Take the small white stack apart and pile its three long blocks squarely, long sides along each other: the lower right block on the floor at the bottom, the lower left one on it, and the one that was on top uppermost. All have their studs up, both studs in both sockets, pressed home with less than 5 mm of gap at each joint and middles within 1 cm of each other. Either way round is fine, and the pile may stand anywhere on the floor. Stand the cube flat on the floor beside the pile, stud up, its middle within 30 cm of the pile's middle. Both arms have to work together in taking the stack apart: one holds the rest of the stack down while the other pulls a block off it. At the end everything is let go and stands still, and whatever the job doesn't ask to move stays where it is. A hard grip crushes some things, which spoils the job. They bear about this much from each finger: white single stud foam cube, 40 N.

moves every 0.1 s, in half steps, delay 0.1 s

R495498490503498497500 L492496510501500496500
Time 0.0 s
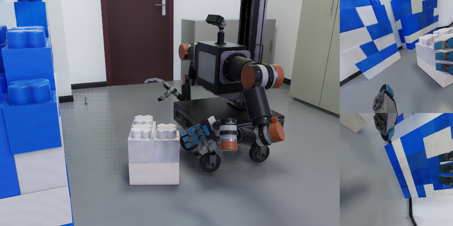C520 R471667814427564474561542433141e538651868 L525664581411534469467499594145e602649573

R488496479505498493500 L486494521505502493500
R475488457510494489500 L472486537506504489495e478478486
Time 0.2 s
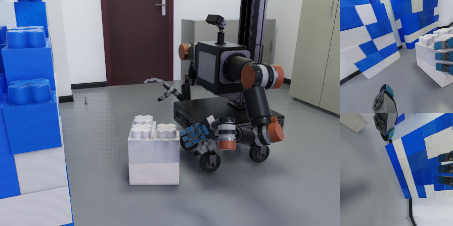C520 R471667812429565475562542434141e537651868 L524664582412536470467499594145e600648573

R465484437516490485500e485496507 L462480552507504486500e464470481
R455478418518488479500e478498501 L460480558508506484500
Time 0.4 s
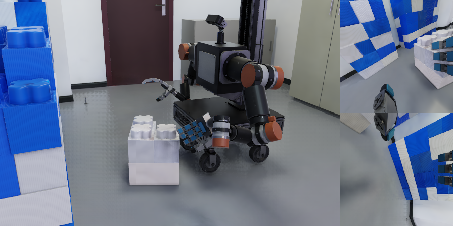C520 R467666807433571476566542438141e535650869 L521662587414542472468498595137e597646572

R448476407522488474500 L458478559510506484500
R446472400524488475496 L456476559510506484495
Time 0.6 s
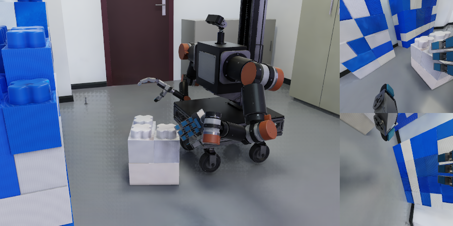C520 R462664797441579480573540444141e532650869 L517660593416548475469497595137e590643572

R446470400522486474500 L456478559510506483495e442464503
R449470399520486473500 L457478561510506484500e446464504
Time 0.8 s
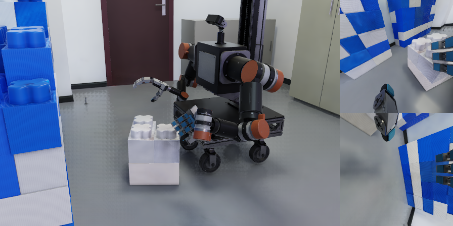C520 R456662786451586487579538452135e527651866 L512658600419555479471495596133e583641574

R449472399522486474500 L462482559508506484500
R460476397522486474500 L463486561510506483495
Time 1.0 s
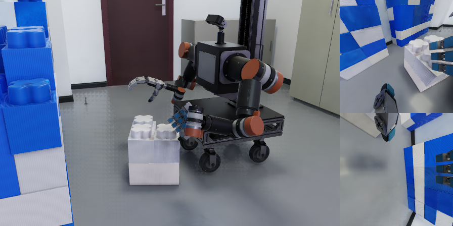C520 R451660776461592493585533460135e522653860 L508656606423561482473493596131e577637575

R469478396522486474500 L465488564510506483495
R483484392519488477496 L468492565509504486500
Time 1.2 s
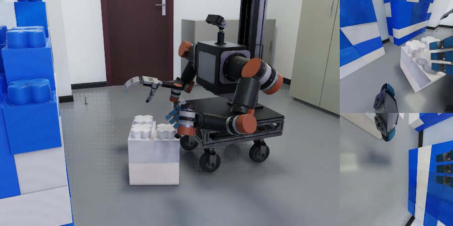C520 R447658765471596501590528467135e517654850 L504655613427567486474491596127e571634579

R492486391516490478500 L472496566508504488500e465482528
R505494389514490479500 L476502568506504489500e471486528
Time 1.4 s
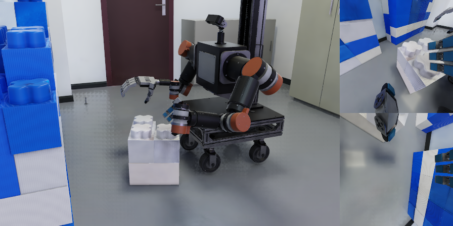C520 R445657754479597508594522473132e512655837 L500654620430571490475489596125e566632583

R516496389510490483500 L478504567503502491500
R528504391514492486500 L481508570505502491500
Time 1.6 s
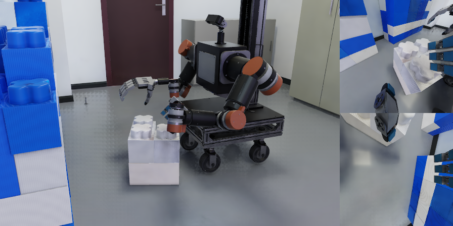C520 R446657743486598513596516477130e509654824 L498655627433574492475488596125e563631586

R538508393514492486500 L485512571505504491500
R543510392512490483500 L488514570505504491500
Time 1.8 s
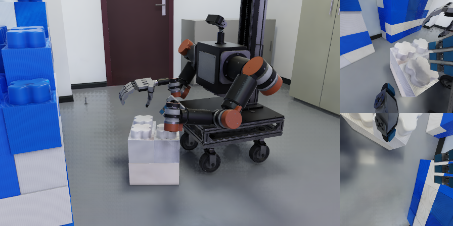C520 R449659731492598518597512480130e508651813 L496656635435576494476487596125e560631590

R544510395512492483500 L488516570505502491500
R539508408511494487500e483444416 L488516570505502491500
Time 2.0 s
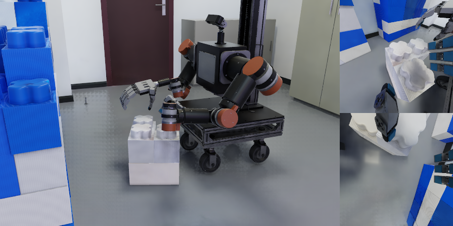C520 R454660720498597523599506484130e508647802 L494658643438578496476486596125e557630595

R536506417510492489500e465432432 L487516572505504491500
R519502447508494494500 L490512552505502493500
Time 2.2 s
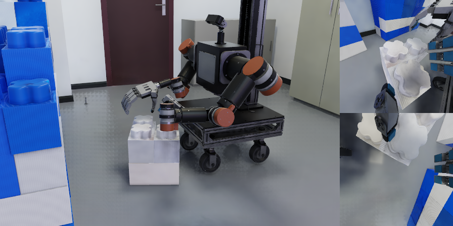C520 R458662710503596527599501487131e506641793 L493660650441580498477485596125e555629599

R511498470504498499500 L495506532
R505500485e479472488 L498504516
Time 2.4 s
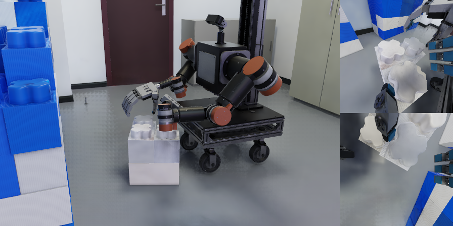C520 R460662705504595530599499488131e503636789 L492660655442582500477484596125e554629603

R499496497 L501502504
hold
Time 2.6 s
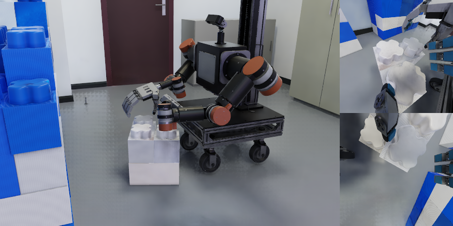C520 R460662704504595530599500488131e501633788 L492661657442582500477484596125e554629603

hold
hold
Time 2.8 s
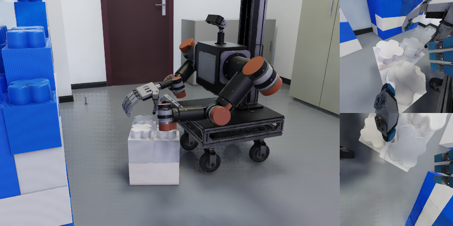C520 R460662704504595530599500488131e501633788 L492661657442582500477484596125e554629603

R501516498 L501516498499502497500
R500532500 L501532498
R501542503 L501540498
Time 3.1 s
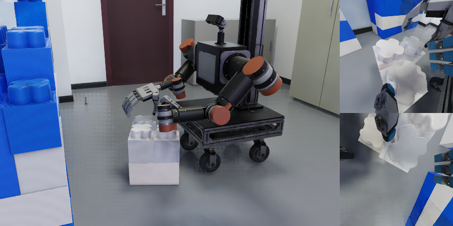C520 R460664704504595530599500488131e502634788 L492663656443582500478485596125e553628604

R502550501501498498500e492502510 L503548499
R500550500e488498509 L502550501
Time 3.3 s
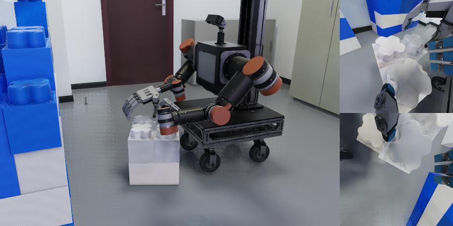C520 R461669704504595530599499489131e502635789 L492668656443582500478485596125e554628604

R497546503 L502548501
R499534502 L502532501
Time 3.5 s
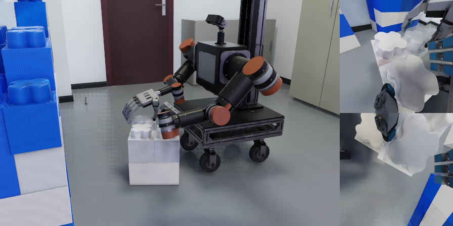C520 R461674704504595530599499489131e501635790 L492673656443582500478485596125e554629604

R499520502 L502520501
R500508500500500500462 L500508500500500500476
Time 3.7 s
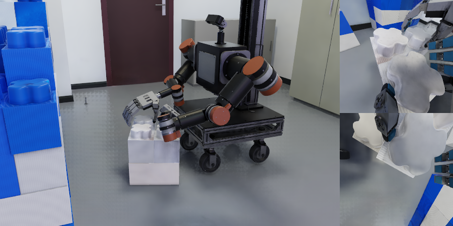C520 R461678704504595530599499489131e501636791 L492676656443582500478485596125e554629604

R502502501500500500462e486486497 L500500500500500500476
R502500501500500500470e484484498 L500498500500500500483
